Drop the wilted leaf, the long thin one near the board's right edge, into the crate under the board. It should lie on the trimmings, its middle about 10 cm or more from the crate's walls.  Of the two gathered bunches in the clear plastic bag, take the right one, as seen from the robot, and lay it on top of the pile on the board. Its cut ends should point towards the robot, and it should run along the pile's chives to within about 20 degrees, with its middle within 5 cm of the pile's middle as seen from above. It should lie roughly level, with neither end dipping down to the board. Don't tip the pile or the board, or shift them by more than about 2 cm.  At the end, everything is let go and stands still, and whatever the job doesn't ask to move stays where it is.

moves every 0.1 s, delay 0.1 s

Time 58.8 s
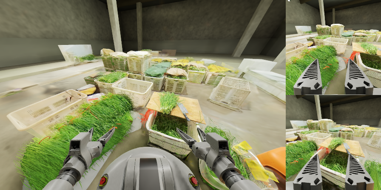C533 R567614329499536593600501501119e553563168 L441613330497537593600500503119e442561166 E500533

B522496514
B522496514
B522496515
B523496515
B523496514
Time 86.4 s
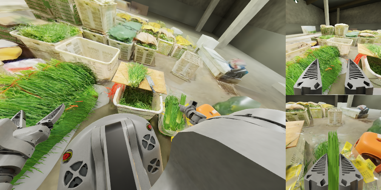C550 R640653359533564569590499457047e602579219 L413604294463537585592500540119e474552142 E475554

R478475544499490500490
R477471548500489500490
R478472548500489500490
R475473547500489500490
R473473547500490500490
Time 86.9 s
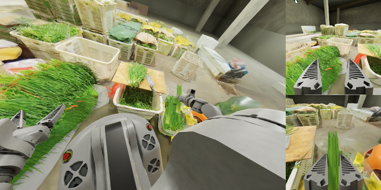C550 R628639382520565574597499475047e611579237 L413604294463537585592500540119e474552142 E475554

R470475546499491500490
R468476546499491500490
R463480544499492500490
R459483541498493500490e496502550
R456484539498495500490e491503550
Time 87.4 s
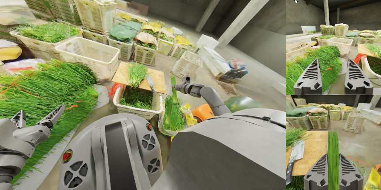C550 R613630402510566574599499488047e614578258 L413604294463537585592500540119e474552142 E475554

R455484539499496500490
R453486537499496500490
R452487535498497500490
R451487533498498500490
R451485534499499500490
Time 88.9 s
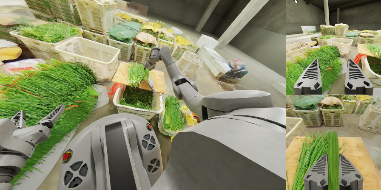C550 R538625444507578562600497492047e565572320 L413604294463537585592500540119e474552142 E475554

R448505520498501502490e446473517
R452509517499500502490
R461521508
R470525505
R483523503
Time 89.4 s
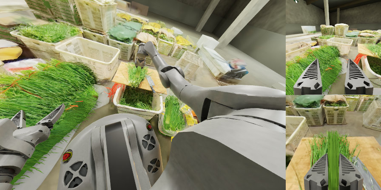C550 R518631452507580560599498490047e543562326 L413604294463537585592500540119e474552142 E475554

R490519501
R495512500
R496508499
R496504500e494497500
R497502499e495497500
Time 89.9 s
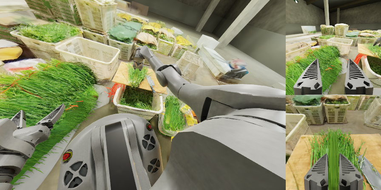C550 R515638453507580560599498490047e539561326 L413604294463537585592500540119e474552142 E475554

R496502497
R496505496
R498505497
R499504497
R499502498
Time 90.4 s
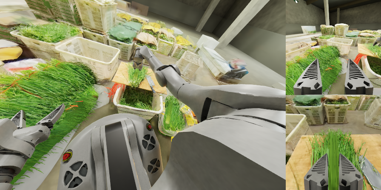C550 R514638453507579560600499490047e537560325 L413604294463537585592500540119e474552142 E475554

R499502498
R500502499
hold
hold
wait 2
R500500500499500500525
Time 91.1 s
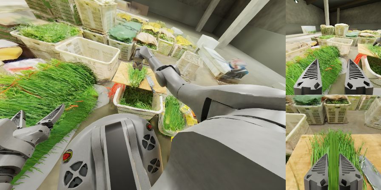C550 R514638453507580560600499490047e537560325 L413604294463537585592500540119e474552142 E475554

R500500500499500500525
R499499501500500500517
hold
hold
hold
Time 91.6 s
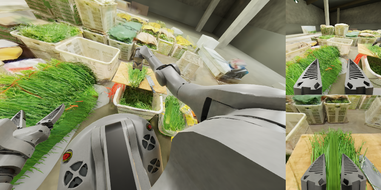C550 R514639452507580559600499490070e539562325 L413604294463537585592500540119e474552142 E475554

hold
R501488497503500500510
R502478493505500500510
R507474485506500499522
R508468481507500499518
R507465480508500499526
R507464480508500498518e478528469
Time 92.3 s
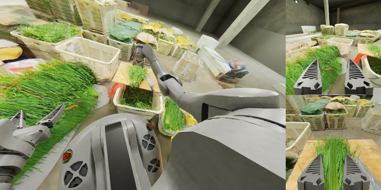C550 R516621449508572569599499489098e545572319 L413604294463537585592500540119e474552142 E475554

R497478479505498499518
R492487482503498500510
R501494491502500500506
R499502495
R502504498
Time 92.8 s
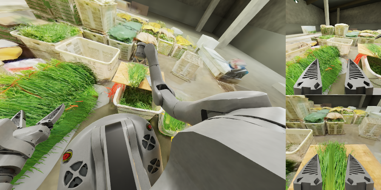C550 R516610443508565575600499490119e538579310 L413604294463537585592500540119e474552142 E475554

R503503499
R503503499
R502503499
R501502499
hold
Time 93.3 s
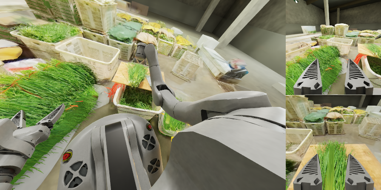C550 R517610443508565575600499490119e538580310 L413604294463537585592500540119e474552142 E475554

hold
hold
hold
hold
hold
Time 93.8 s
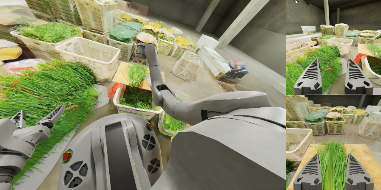C550 R517610443508566575599499490119e538580310 L413604294463537585592500540119e474552142 E475554

hold
hold
hold
hold
hold
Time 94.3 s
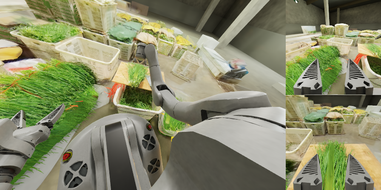C550 R517610443508566575600499490119e538580310 L413604294463537585592500540119e474552142 E475554

hold
hold
hold
hold
hold
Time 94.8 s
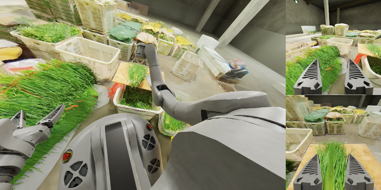C550 R517610443508566575600499490119e538580310 L413604294463537585592500540119e474552142 E475554

done
